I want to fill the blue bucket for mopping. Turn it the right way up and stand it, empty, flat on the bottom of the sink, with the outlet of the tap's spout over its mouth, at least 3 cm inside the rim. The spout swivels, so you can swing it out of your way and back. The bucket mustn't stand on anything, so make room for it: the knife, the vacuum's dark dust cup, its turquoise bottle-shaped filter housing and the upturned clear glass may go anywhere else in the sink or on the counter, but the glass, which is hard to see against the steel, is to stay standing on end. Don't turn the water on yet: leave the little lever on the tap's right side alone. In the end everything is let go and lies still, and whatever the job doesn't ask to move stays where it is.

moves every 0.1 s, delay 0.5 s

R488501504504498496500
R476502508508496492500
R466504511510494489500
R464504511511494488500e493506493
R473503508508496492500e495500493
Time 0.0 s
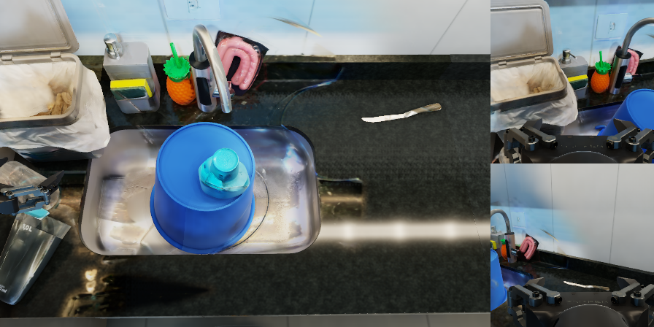C566 R640648292454525585588498548103e618662165 L413652318521560578597497476104e413560183

R473504507507496492500
R469503510510495489500
R473502507508495492500
R473502507508495492500
R470502510510495490500
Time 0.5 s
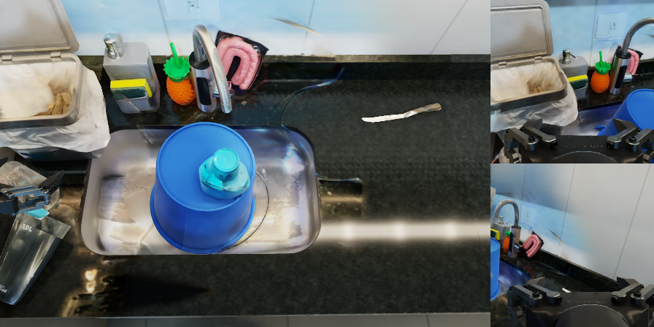C566 R628649297452520585582477552103e615665164 L413652318521560578597497476104e413560183

R474502507507496493500
R474501507508496492500
R469502509510495489500
R473502507507495492500
R473501507508495492500
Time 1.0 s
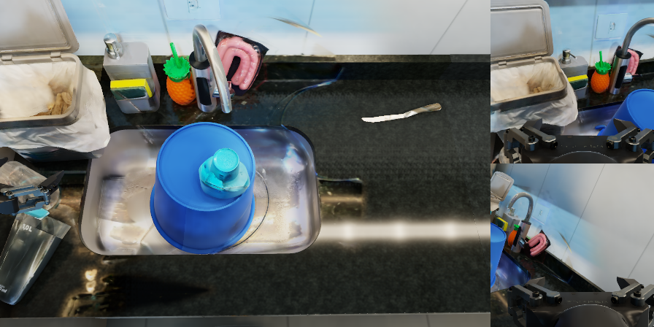C566 R616650302449516584573456552103e613668164 L413652318521560578597497476104e413560183

R469502510510494489500
R472501507507495492500
R473501507507495492495
R469502510510494490495
R472501507508495492500
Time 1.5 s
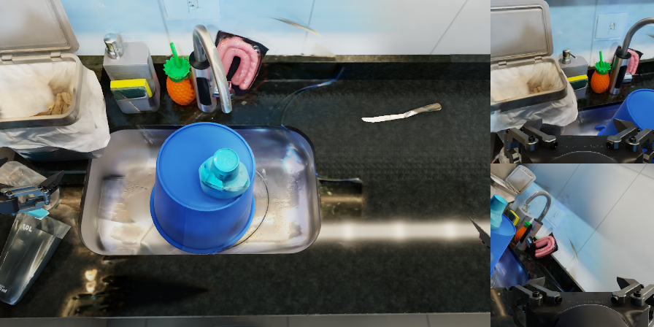C566 R603651306445513583560438550103e613672165 L413652318521560578597497476104e413560183

R472501507507495492500
R468502509509494490500
R472501507507494492500
R472501507507495492500
R468501509509494489500
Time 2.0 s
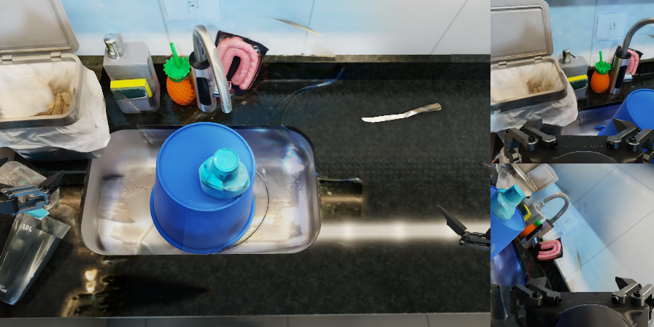C566 R589652311440511579544422544100e614673169 L413652318521560578597497476104e413560183

R471501506508494492500
R472500506508494492500
R468502509509494490500
R472499506507495492500
R472500505508494492500
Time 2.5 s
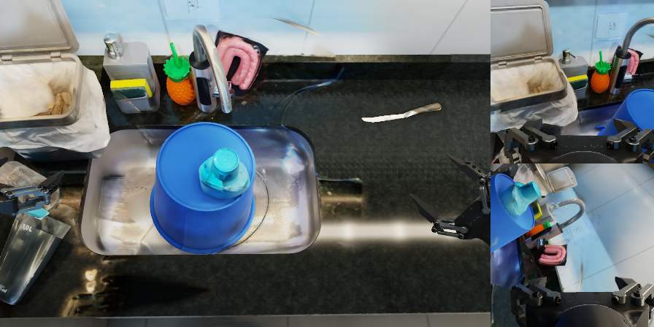C566 R576653316436512576526410536099e617674174 L413652318521560578597497476104e413560183

R467501507510493489500
R474500504507495492500
R475499503508494492500e506499517
R470501505511493489500
R465500504512492487495
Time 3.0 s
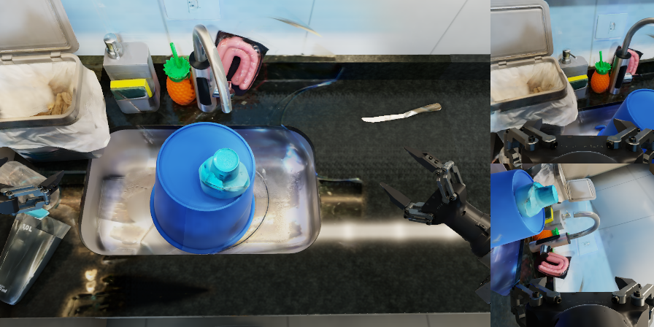C566 R563654320431513571508403525099e622673181 L413652318521560578597497476104e413560183

R466500503512491487495
R469500502512491487500
R471500501511491487500
R473500500511491487500e514467523
R476501499512491487500e513462522
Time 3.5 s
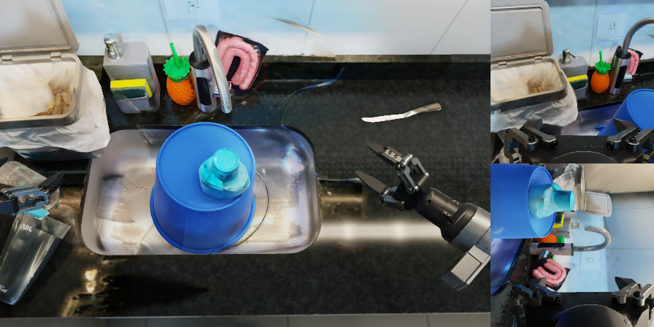C566 R549655324427515566487401508099e626671191 L413652318521560578597497476104e413560183

R478503499511491487500
R480503499510491487500
R482502499510490486500
R483502499510490486500
R485501499510490486500
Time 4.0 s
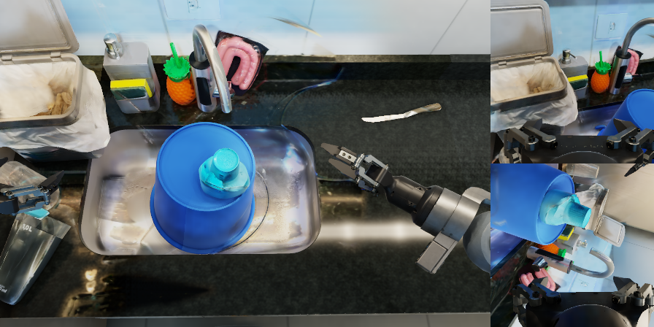C566 R534655325421521558464408484095e633659203 L413652318521560578597497476104e413560183

R486502498510490486500
R486501499509490487500
R486501498508489487500
R486500498509489486495
R486500498509489486495
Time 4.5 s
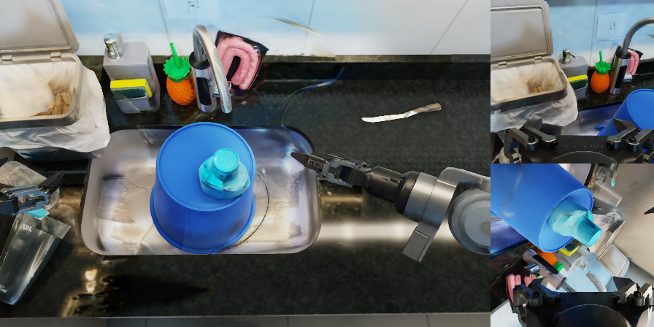C566 R524656324418531548448425460095e636636214 L413652318521560578597497476104e413560183

R486499497508489487500
R486499498508489487500
R486498497508488486500e478458516
R486497496508488486500e475457514
R488496498508489486500
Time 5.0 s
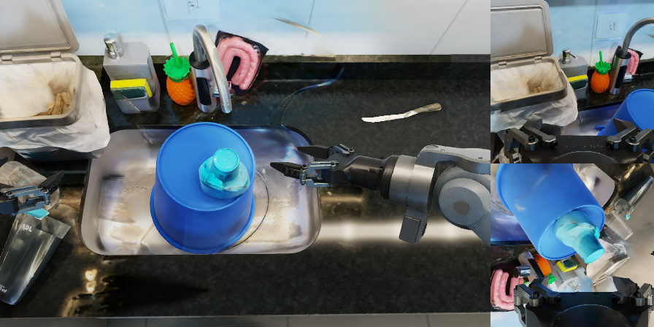C566 R516656323419545538442447439093e633612224 L413652318521560578597497476104e413560183

R490496498507490487500
R493496498505494492500
R495497499504495493500e482475500
R495498498504494492500e478471500
R495496499505494491500
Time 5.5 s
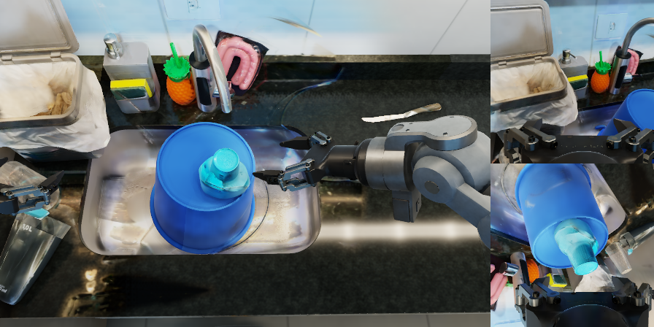C566 R509655321425560529446470421091e623593232 L413652318521560578597497476104e413560183

R497498500504496494500
R496497498504495494500
R496497498504494492500e477476497
R496496498504495493500e475475495
R500498501502498496500
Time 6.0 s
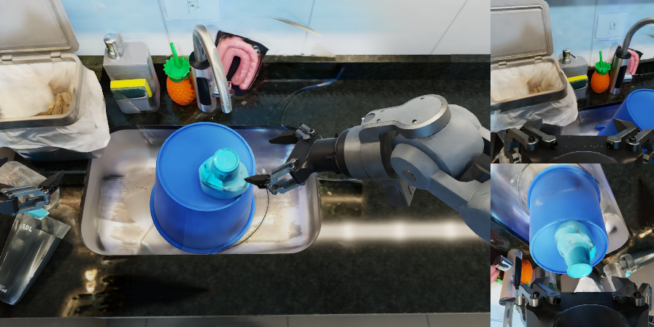C566 R505654320432569525453485413091e613580235 L413652318521560578597497476104e413560183

hold
hold
hold
hold
hold
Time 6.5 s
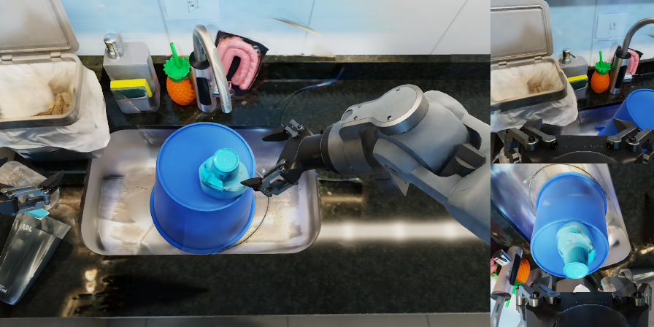C566 R503653319439575523460496409091e605572235 L413652318521560578597497476104e413560183

hold
R492512504
R484524508
R486521504
R485520503
R480523506
R481523505
R484519504
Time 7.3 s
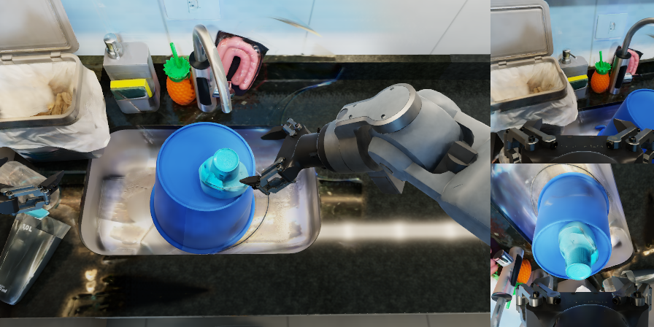C566 R502656321439576524459496409091e603571237 L413652318521560578597497476104e413560183

R485515505
R489512503
R494505501500500501460
R498500501500500501460
R499499500500500500460
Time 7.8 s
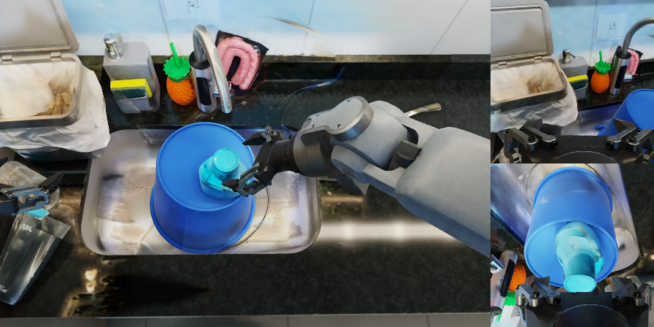C566 R494667324439576523460496409091e597571248 L413652318521560578597497476104e413560183

R499498500500500500460
R499499500500500500460
R499499500500500501460
R499499500500500501460
R499491500
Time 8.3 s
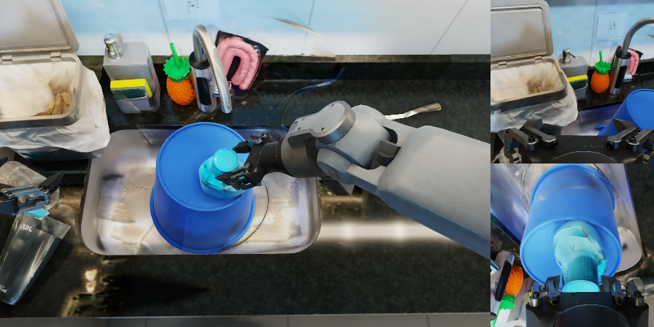C566 R491671325439576523460496409058e594571252 L413652318521560578597497476104e413560183

R499484500
R499479501
R500479502
R500487502
R500494502
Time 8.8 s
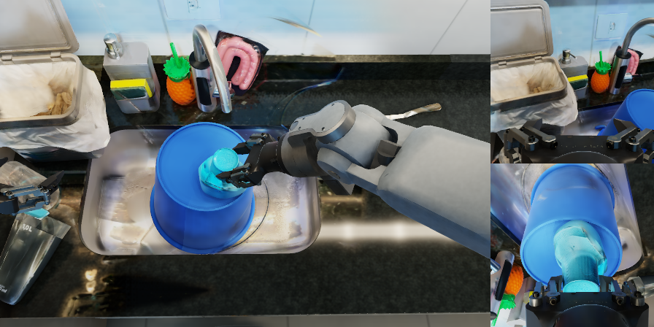C566 R491671325439576523460495409054e594571252 L413652318521560578597497476104e413560183

hold
hold
R515499501500500499490
R530498502
R528499503
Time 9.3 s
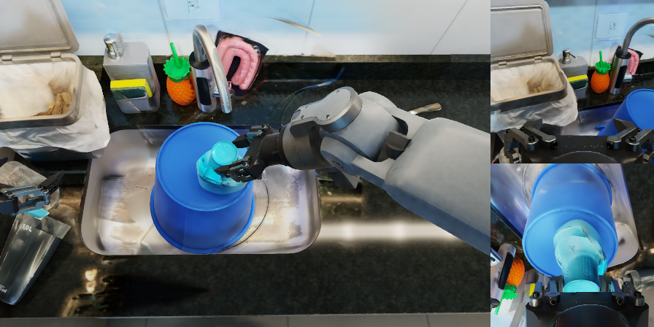C566 R490664325439576523460495408054e595570249 L413652318521560578597497476104e413560183

R528499502501500499490
R533499501501498499490
R538498503500499499490
R524499504
R523499504
R531501502500499499490
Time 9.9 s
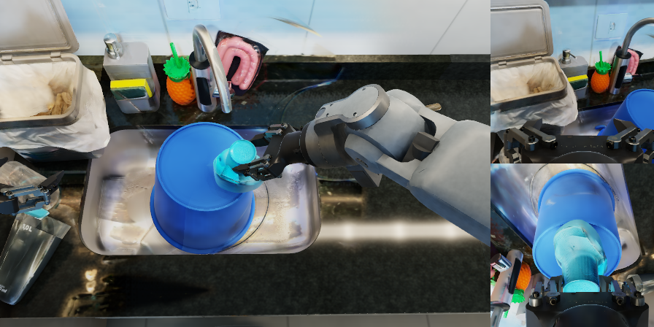C566 R500663325440576523460496408054e600572245 L413652318521560578597497476104e413560183

R538501505
R523499504
R523501504501500499490
R530503503
R537504506
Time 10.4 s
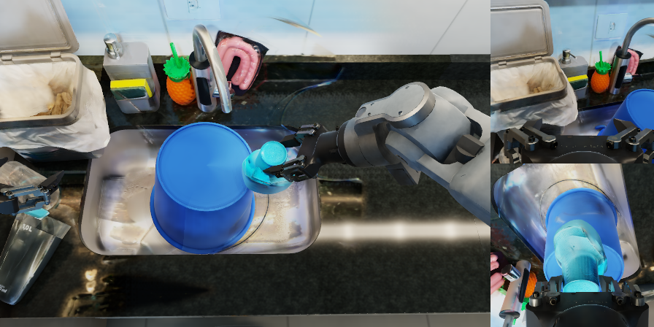C566 R515663325441578521462497407054e607575238 L413652318521560578597497476104e413560183

R523502504500500500490
R523503504
R530505504500499499490
R538507507500500498490
R524503505
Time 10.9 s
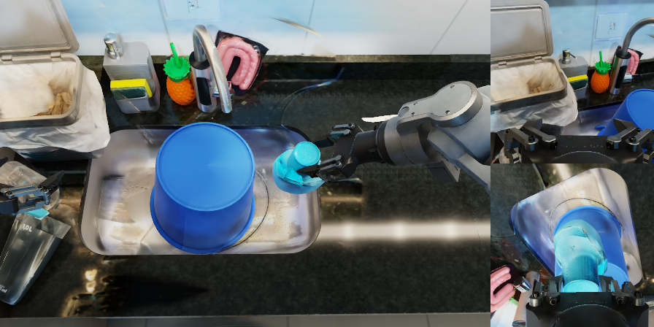C566 R530665325442578521463498407054e613579233 L413652318521560578597497476104e413560183

R524504505
R530507504501499500490
R537510506500500499490
R523505504
R523505505
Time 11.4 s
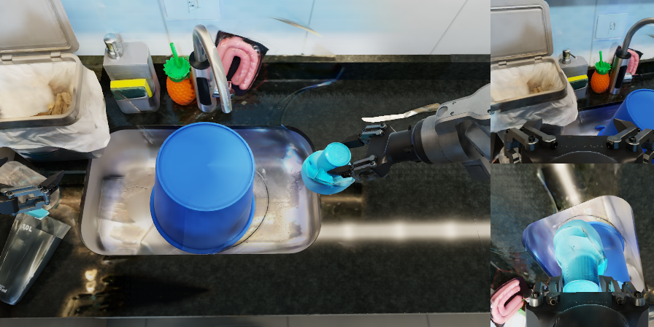C566 R544667327443580520464498407054e617583230 L413652318521560578597497476104e413560183

R530508504501499499490
R538510506
R524505505
R524506505500500499490
R529510504
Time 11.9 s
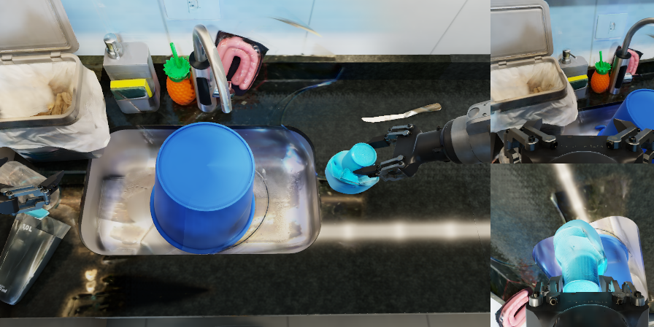C566 R557670328444580520465498406054e620586229 L413652318521560578597497476104e413560183

R537514505500500499490
R524509503
R521513503
R524520503500499499490
R531527503
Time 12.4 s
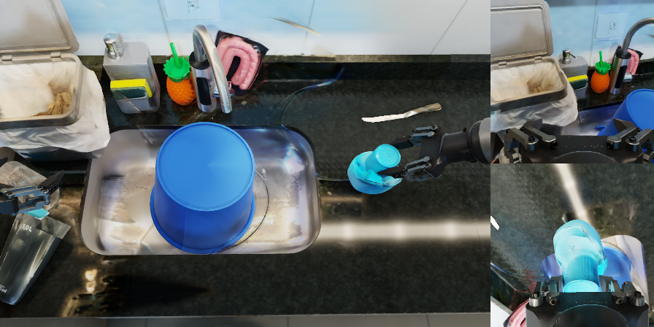C566 R570674329444581519467500406054e622589228 L413652318521560578597497476104e413560183

R519516502
R512518501
R507522501e500504508
R508525500e500505508
R507520500
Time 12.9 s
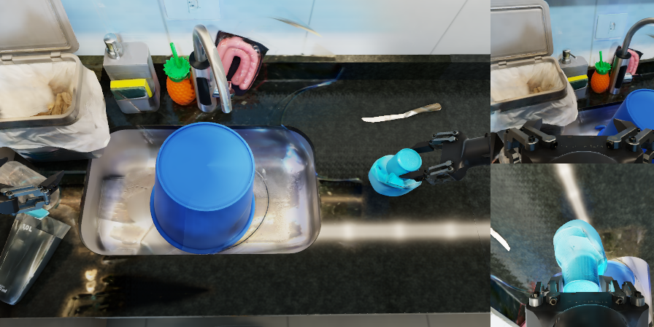C566 R583681330445581519468500405054e624593230 L413652318521560578597497476104e413560183

R506515500
R504513500
R502511500
R501509500
R501508500
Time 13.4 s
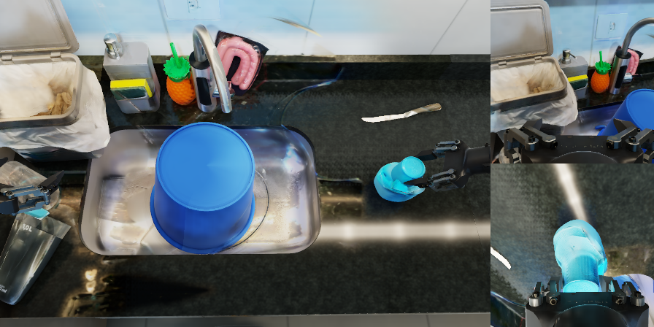C566 R589691330445582519468500405054e625596233 L413652318521560578597497476104e413560183

R501507501
R501507501
R501507501
R501505500
R501503500
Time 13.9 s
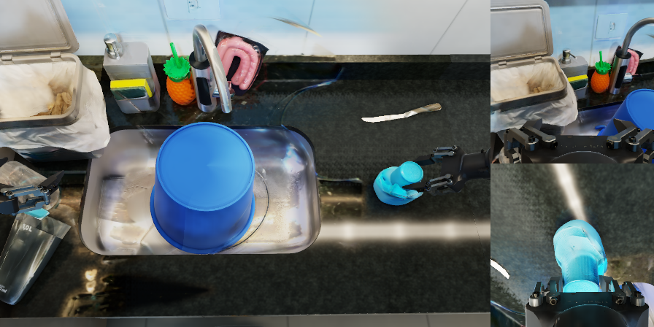C566 R590696330445582519467500406054e625598234 L413652318521560578597497476104e413560183

hold
hold
hold
hold
R500500500500500500534 L505499502499504504500
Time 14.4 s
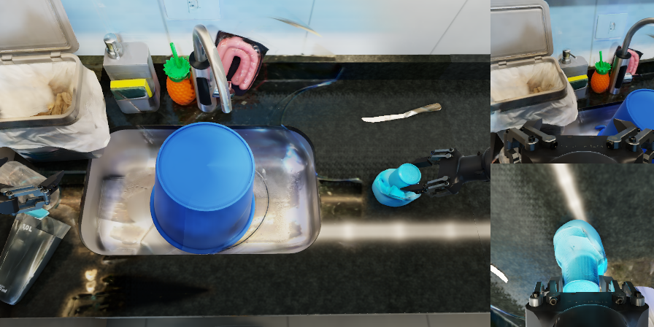C566 R590699330445582519467500405054e625599235 L413652318521560578597497476104e413560183

R500500500500500500534 L510498504499507509500
R508488497500500500530 L512497505498509512500
R517476495500500500512 L513497506498510512500
R516477497 L510498505498508509500
R500481502500497501500 L511498505498508510494
R485481503499493502500 L514498506498511513494e501498506
R474490508500491503500 L515497506498511513493e497499505
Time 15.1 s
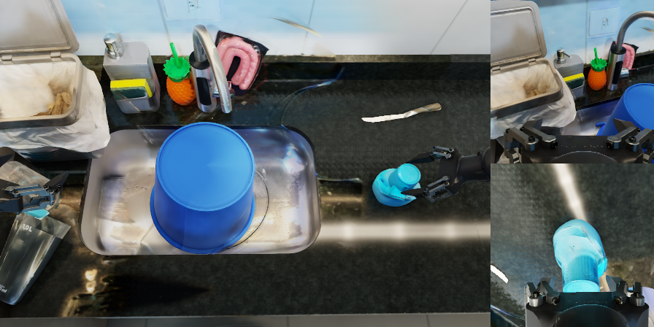C566 R590699330445582518468500405080e625598235 L416652318521562576595505469104e414559184

R468502508500492503500 L512497506498509510500
R465510505498492503500e486495529 L511497506498508509500
R477505504499494502500e488494520 L506498504499505506500
R479507504499495501506 L507498503499505506500e494501501
R473509505499494502506 L509499503499507508500e493502503
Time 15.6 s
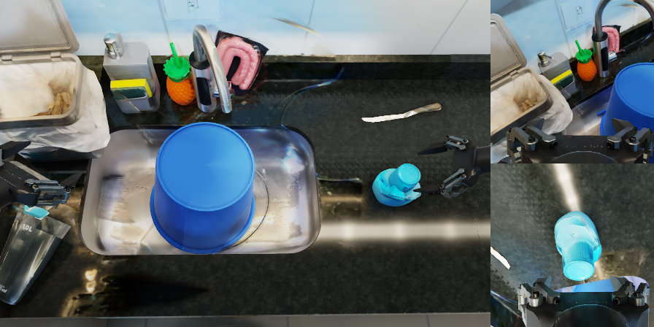C566 R590688330442580515474499404087e624596235 L423651321520569570585523453098e418557188

R464511505499492503500 L512497506499508509500
R478507503500495502500 L506498504499504506500
R478508502500496501500 L506498504499505506495e497500504
R471510503500494502500 L508498504499507508495e494501505
R463513501499492503500 L513497505499508509500
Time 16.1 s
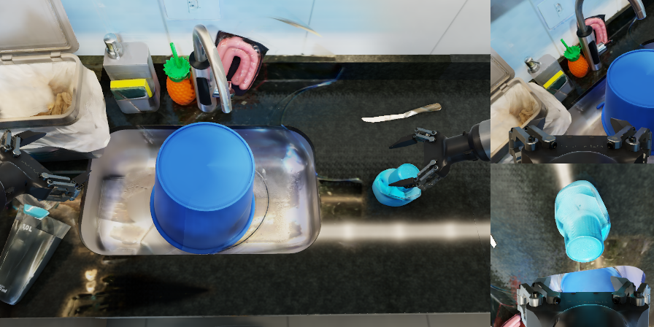C566 R576691334438578507485498401089e620595246 L427650322519573566575533443096e418556191

R478509501499496502500 L508499503499505506500
R478508502500496501500 L507499503499505506500
R471510503500494502500 L508498504499507508500e495500507
R463512501500493503500 L511497506499508509500e494500508
R479509501500496501500 L508498504499505505500
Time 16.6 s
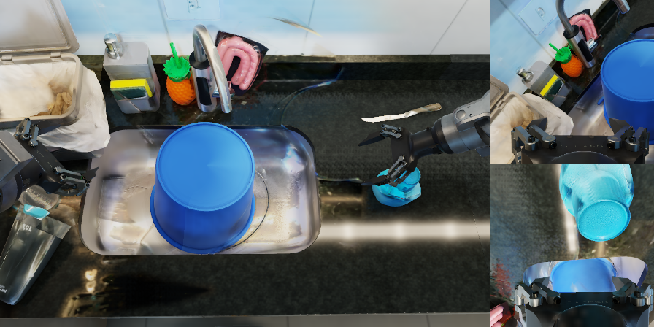C566 R562696336434575500496497400092e615597256 L432649324516576563563542434092e417555193

R479509501500496501506 L508499503499505506495
R471510502500495502506 L509498504499507508495
R464513501500493503505 L512498505499509509500e497499510
R478508501500496502500 L507498504499505506500e489502506
R478509501500496501500 L508499503499505505500
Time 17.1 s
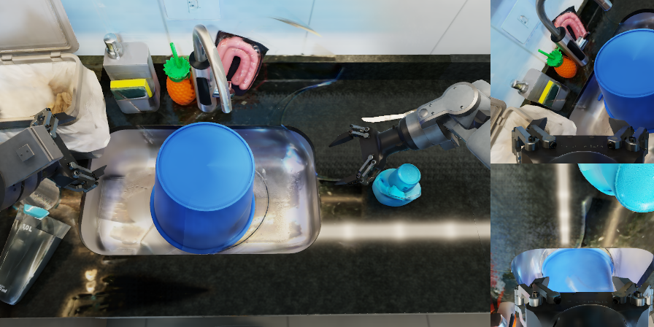C566 R549701338432573495505498400092e609599265 L436648326513579561549548427091e418555196

R472511502500495502500 L510498504499507508500
R463513501500494503500 L512498505499509509500
R479509501500497501500 L507498504500506506500e494501507
R478508501500496501500 L507499503499505506500e491502508
R471510502501495502500 L510499504499507507500
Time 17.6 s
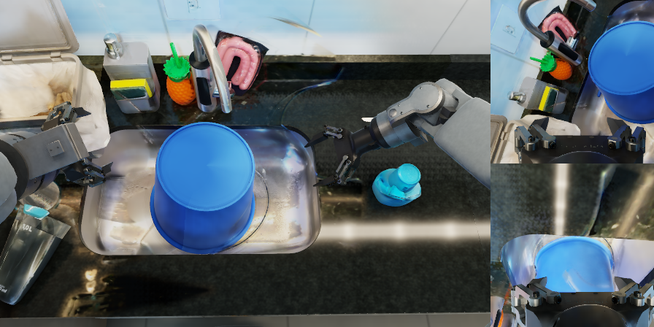C566 R536706339430571489514499401098e603602273 L440648327509581558535552422087e418554200

R463514501501493503500 L513499505499509509500
R479509501500496502500e492516510 L507499503500505506500
R479509501500496501505e493516509 L509499504499506507493e496500509
R473510502501496502505 L512499505499509510493e496500513
R473510499500495502500 L513499505499508507495
